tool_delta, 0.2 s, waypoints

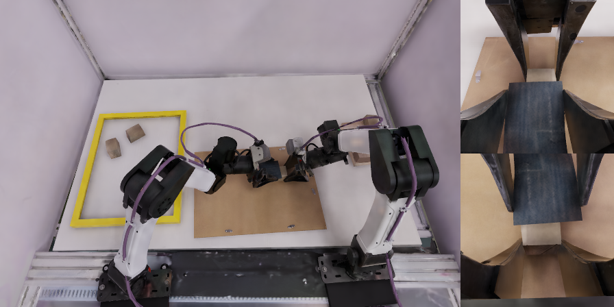R 164 835 415, -87 48 -8, -9 0 100, 38. L 118 804 417, 97 20 12, 12 5 -99, 65. Camera 856, -2 86 51, 100 3 0

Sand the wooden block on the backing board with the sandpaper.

R501498503501500501462 L482513497495493495459
